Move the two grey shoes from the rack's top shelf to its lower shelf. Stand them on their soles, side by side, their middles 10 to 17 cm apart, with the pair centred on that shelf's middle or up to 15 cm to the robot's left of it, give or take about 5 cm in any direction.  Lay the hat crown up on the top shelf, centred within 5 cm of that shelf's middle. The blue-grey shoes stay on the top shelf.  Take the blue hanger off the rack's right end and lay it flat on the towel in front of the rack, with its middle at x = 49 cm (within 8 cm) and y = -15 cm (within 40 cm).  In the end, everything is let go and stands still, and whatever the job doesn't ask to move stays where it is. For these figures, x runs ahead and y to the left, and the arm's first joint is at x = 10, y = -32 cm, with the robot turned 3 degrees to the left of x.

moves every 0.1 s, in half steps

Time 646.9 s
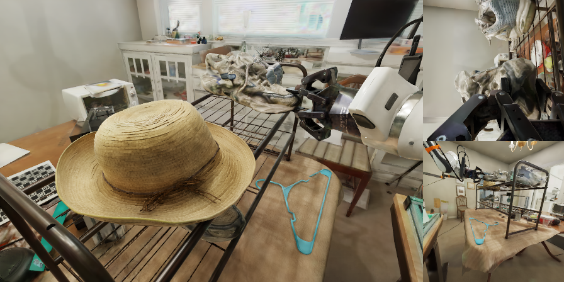C531 R542542358457514589511599489032e669465312

R574484454511522502490
R580488456511524502490
R588492447511528502490
R572492460511522502490
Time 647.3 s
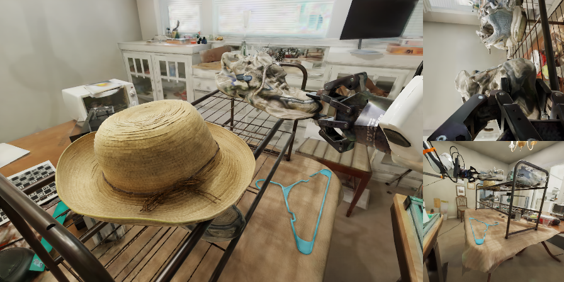C531 R550541349464513592509599490032e669465310

R572498460511522502490
R575502460511524502490
R583504451511526505490
R566498463511520502490
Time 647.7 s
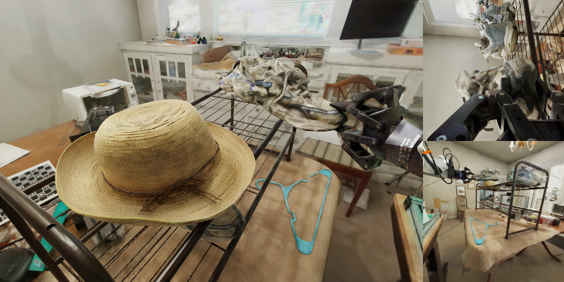C531 R558544340471511595507599490032e667465309

R564500462511520502490
R571502462511522502490
R581506454510524504490
R566502466511520502490
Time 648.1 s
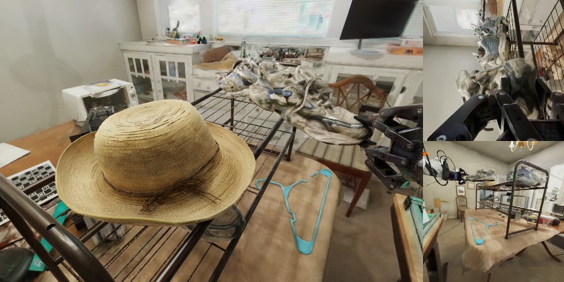C531 R565547332477511597505599490032e663464307

R568506467511518502490
R574510469511518502490
R584516461511520502490
R569506473512516500490
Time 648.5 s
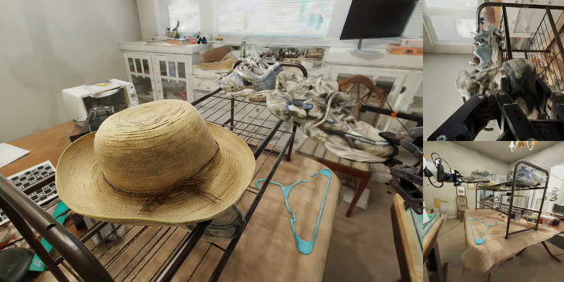C531 R573551324481510598503599490032e659464305

R569512473510514499490
R573518475508514498490
R583526470508516498490
R568512479510512499490
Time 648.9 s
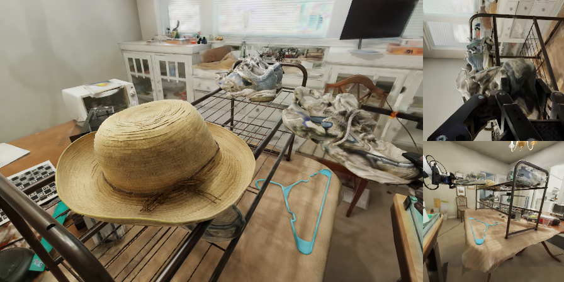C531 R580558318484512598504599488032e654464302

R563522483511510498490
R562532487508508495490
R568546486506508494490
R554530494508506495490
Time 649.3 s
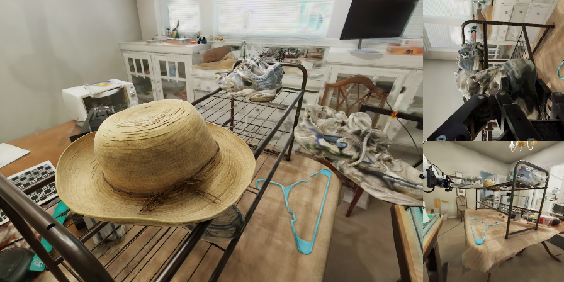C531 R587565313485513598506599487032e648464299

R540542500504504493490
R529556506500502493490
R527566510498500492490
R526550514500502493490
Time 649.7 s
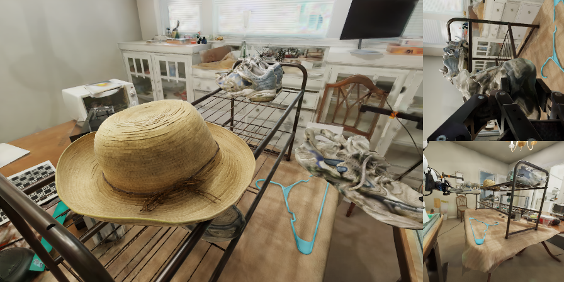C531 R589575311483518597510598483032e641465296

R519542522503500492490
R513534527504500493490
R507528530503500495490
R502522534505500496490
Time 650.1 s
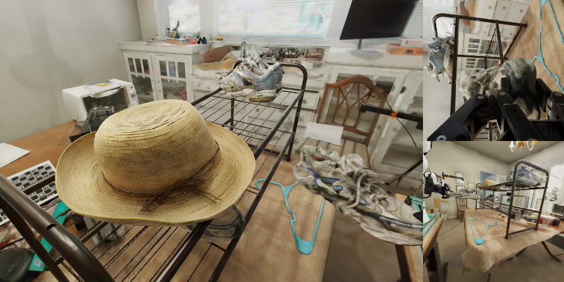C531 R589583310482522596514597480032e635466294

R503516537505502496490
R502510539507502497490
R504506538506502499490
R504504538506502499490
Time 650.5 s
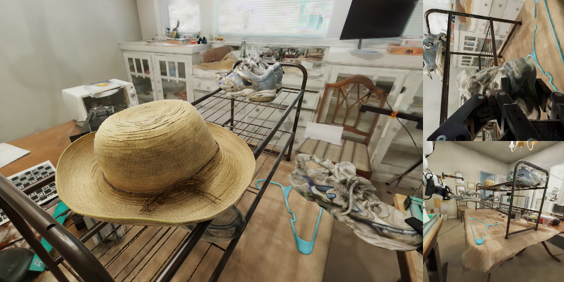C531 R588588310481524595516596479032e632467294

R505504536506502499490
R505502536506502499490
R507498538507502500490
R507492538507502500490
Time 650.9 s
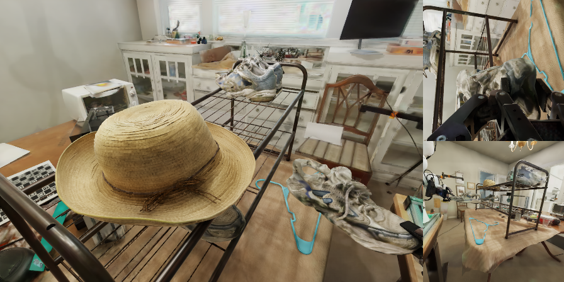C531 R588590310481526595517596478032e630467293

R510486537509502501490
R510484537509504501490
R510482537509504501490
R510482537509504501490
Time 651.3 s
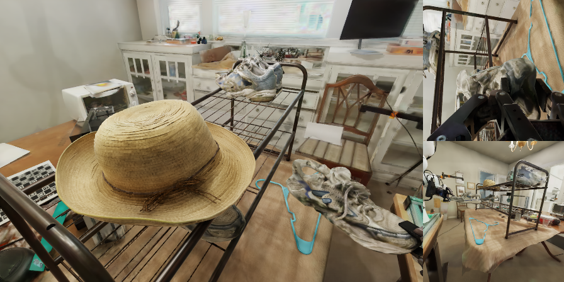C531 R588591311481525595517596478032e629468293

R507482533509502501490
R507482523506502502490
R501482513
R500484504
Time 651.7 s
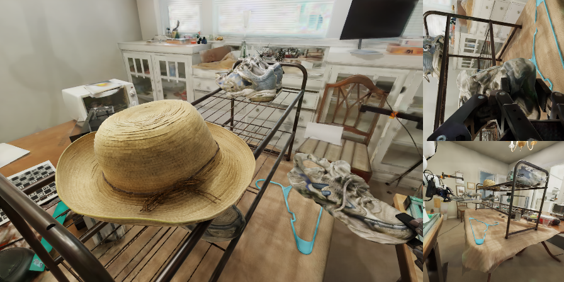C531 R589589315482523596517597480032e629467294

R498488499
R499492497
R501496498
hold
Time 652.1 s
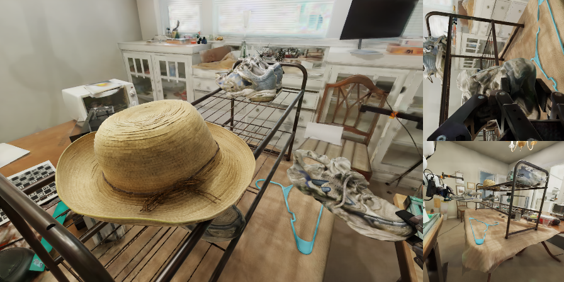C531 R589588315482522596515597480032e631467294

R502502497
R502502497
R503502495
R503502495
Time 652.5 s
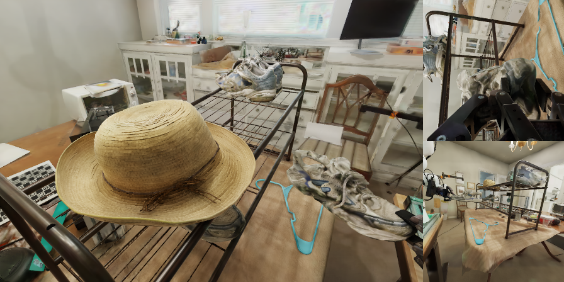C531 R589588315482522596516597481032e631467294

R502502497
R502502497
R504502498
R504502498
hold
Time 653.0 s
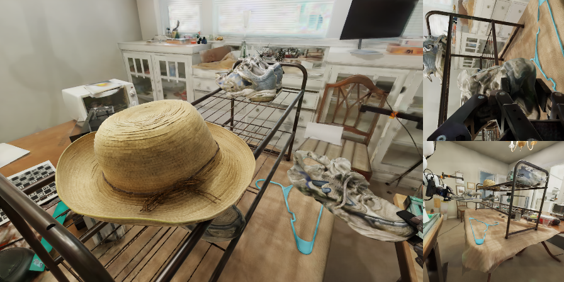C531 R589588315482522596516597481032e631467294

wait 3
R474502515507498500490
R448500531512496500490
R426502546517496499490
R413506556514496500490
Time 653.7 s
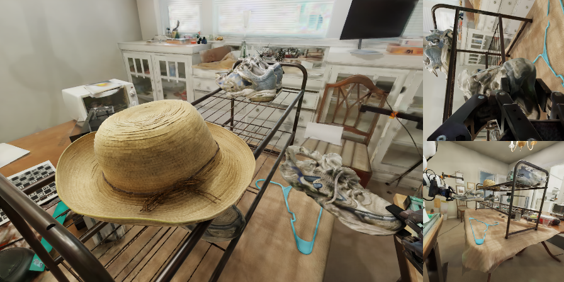C531 R583587318479518596516598486032e628467295

R408512560510496499490
R409514558506494499490
R409512558504492498490
R409514558501490498490
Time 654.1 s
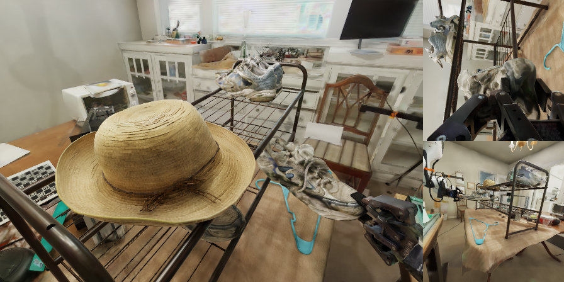C531 R571586326475513596516598490032e622469297

R410516557499490497490
R409520558498490496490
R409520558496490495490
R411522559495488497490
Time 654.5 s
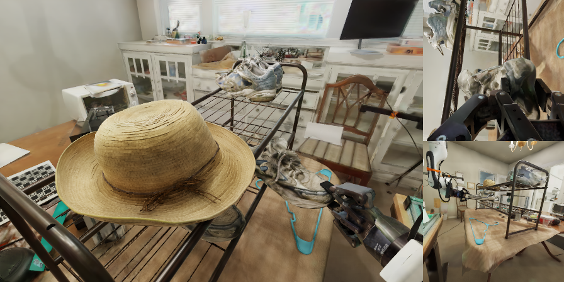C531 R558586334470513594517598492032e620469300

R411522559497488498490
R409522561497488498490
R411524559498490496490
R408526560496490495490
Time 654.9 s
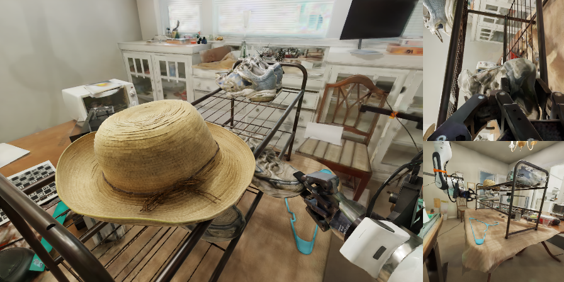C531 R546585342464512592517598493032e618470304

R411526559496490495490
R415526555495490497490
R433526546495492497490
R446536537495492497490
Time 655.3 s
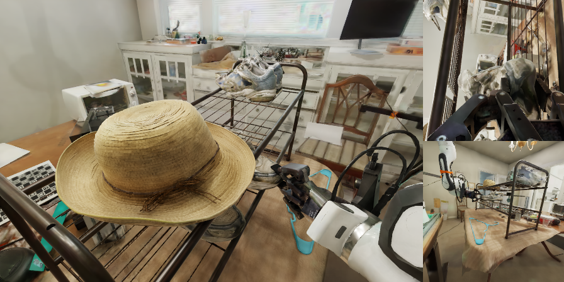C531 R536586349460513591517598494032e614471307

R456544529498494496490
R461548525498494496490
R466550524497496498490
R469548523495496497490
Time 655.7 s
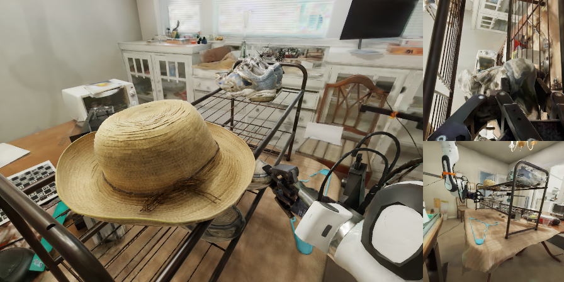C531 R532588351458513590519598495032e611473308

R472544522494496498490
R473542523496496500490
R476540523496496500490
R476542523494498501490
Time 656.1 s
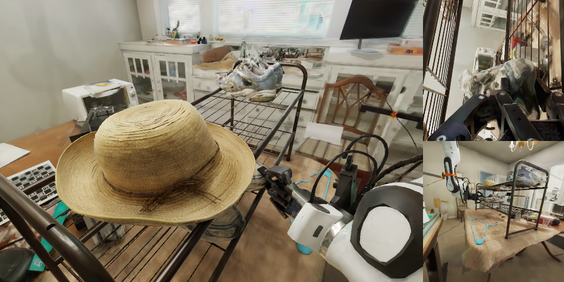C531 R530590352457513590520598496032e608474308

R480538520494498501490
R484534518494498501517
R488530516494498501517
R490528515494498501517
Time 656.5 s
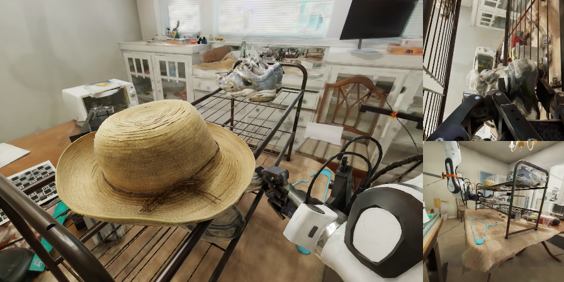C531 R528591353457513590520598496043e606475309

R493528515494498501510
R494530513493498500500
R497528512494500498500
R496522510
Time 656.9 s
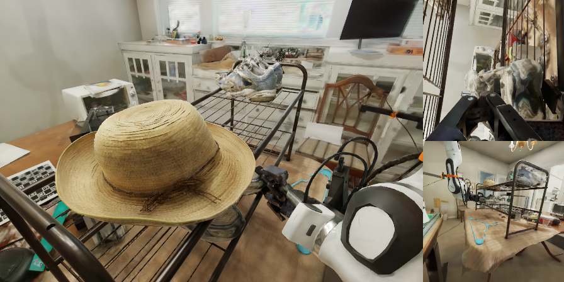C531 R528594354457514589519598494049e605476310

R495514504
R496506500
R498504496
R499502497
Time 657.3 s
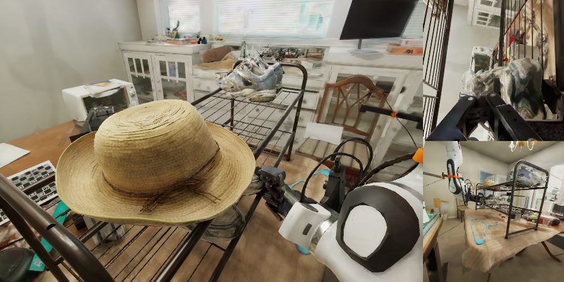C531 R527595355457515589519598493049e605477310

R502502497
R502502497
R502502497
R502502497
R502502497
R502502497
R502502497
R502502497
R502502497
hold
R516500486
R529500476
R543504466
R556510457
R570520449
R580530449
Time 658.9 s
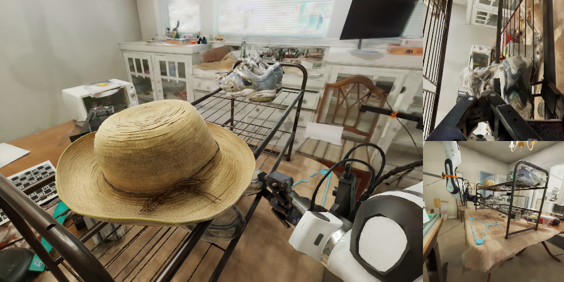C531 R532597349457516589521598492049e605476308

R586516446
R585492447
R562476466506502506500
R542444475502498494495
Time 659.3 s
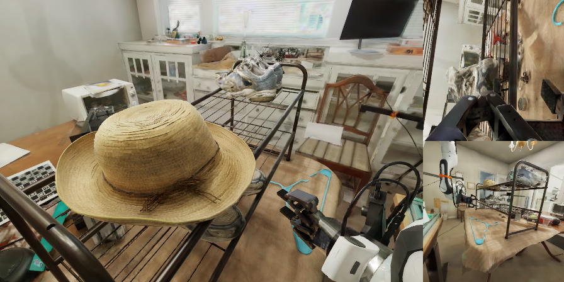C531 R542602340456520588523597490048e607476304

R527418484497496479495
R514390478490490468492
R505366470483484463500
R496352465478476467492
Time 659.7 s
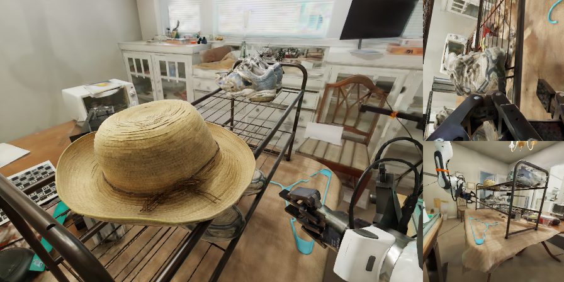C531 R540593334456534583540590484039e623468305

R495348464476472471500
R492354464476468475492
R490366468475466480500
R484380469473464483500
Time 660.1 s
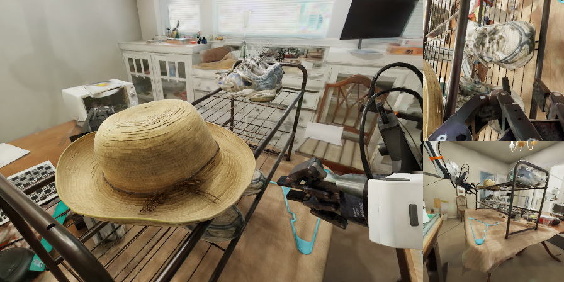C531 R534574324448553568555581480030e652463309

R481394469472464485500
R477406469472464487500
R473414469473464490500
R465424469471462494500
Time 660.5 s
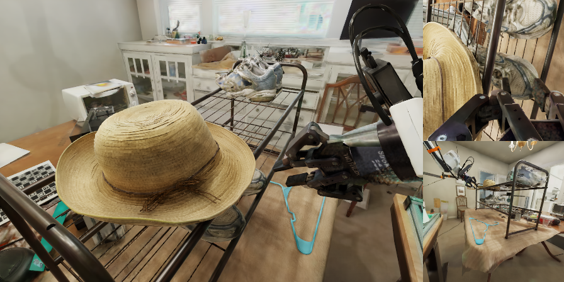C531 R528560318440565546564574479030e667465313

R459432467470462495500
R458440469470460495500
R457448471470460495500
R471466482481472497500
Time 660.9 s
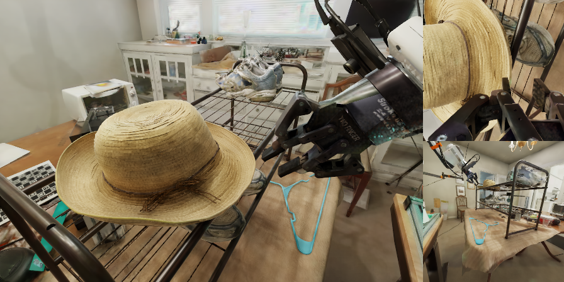C531 R521551312434572521569570481030e669466318

R485484493490486496500
R498498496498494496500
R502504497
R503504499
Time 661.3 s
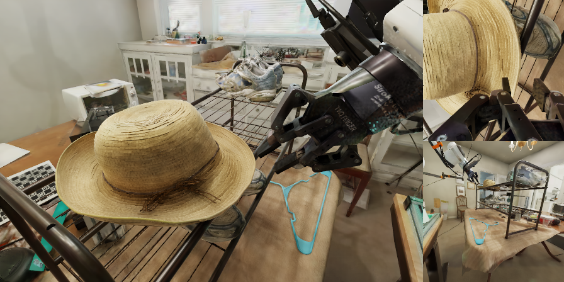C531 R520549311433572516570569483030e669466321

R502504504
R502504504
R502504504
R502504504
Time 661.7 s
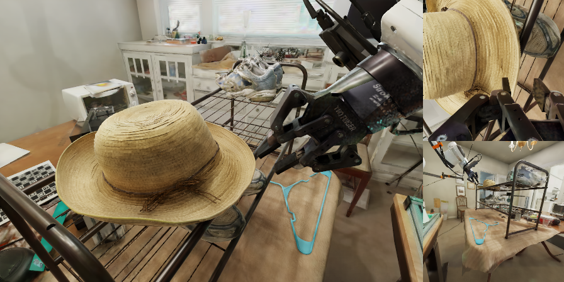C531 R520549311433573515571569483030e669466322

R502504504
R502502504
hold
hold
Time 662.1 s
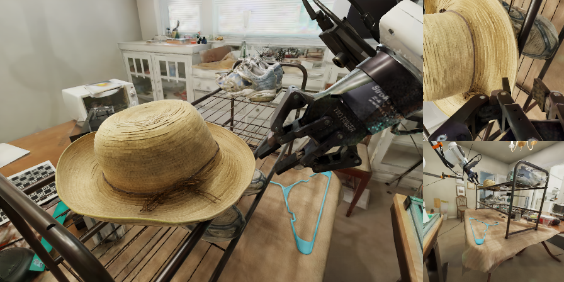C531 R520550311434573516571568483030e669466322

hold
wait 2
R488512504
R480522509500496500500
R474530512
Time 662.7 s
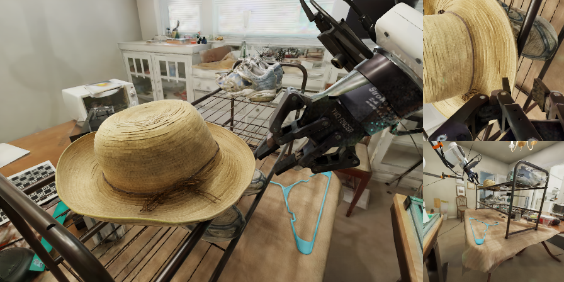C531 R520551312435574516572567483030e667466322

R469532511499494502500
R469530509501494503500
R470526510500494504500
R473522509500496504500
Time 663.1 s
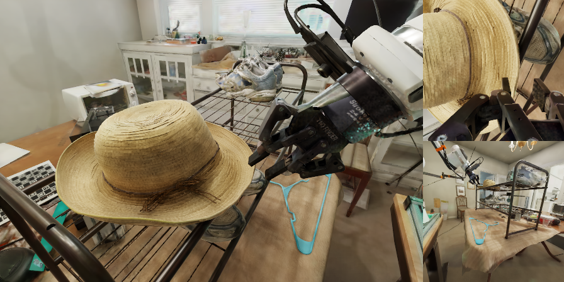C531 R517555313435574515573567486030e662465321

R474520507497496505500
R477520507497496505500
R478518505497496505500
R483514504
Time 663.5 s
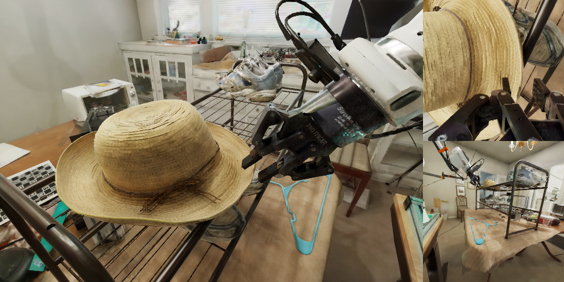C531 R515557314434574514573567487030e658464320

R487510501
R490508501
R493506500
R494504501
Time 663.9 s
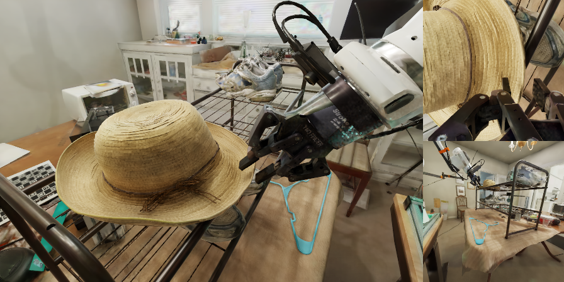C531 R514557314433573514572568487030e657464319

R496506500
R497504498
R498502496
hold
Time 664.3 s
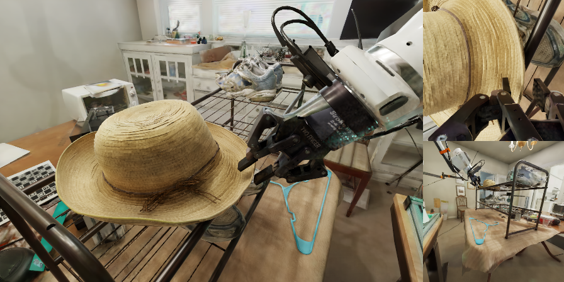C531 R513558315433573513572568486030e656464319

hold
hold
hold
hold
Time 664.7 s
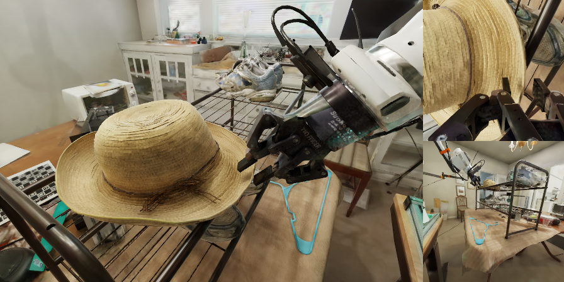C531 R513558314433573513571569486030e656464319

R502500501500500500470
R502500501500500500470
R502500501500500500473
R502500501500500500482
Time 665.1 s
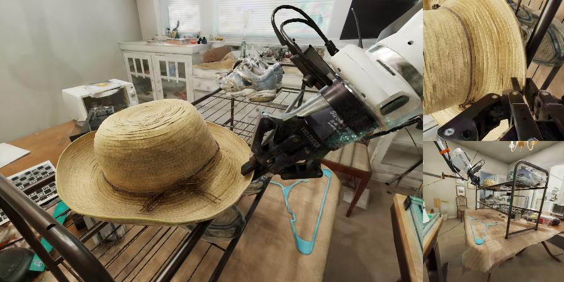C531 R513558314433573513571569486009e656464319

R502500501501500498491
R502500501501500498492
R502500501501500498492
R502500501500500500493
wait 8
R517470525
R532440551
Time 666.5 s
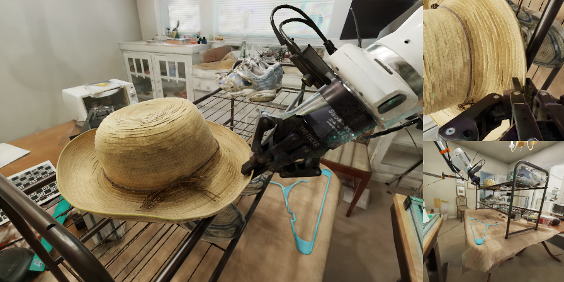C531 R513557316433573513572568486007e657464319

R547442572
R562456577
R572478574498498499493
R559494545
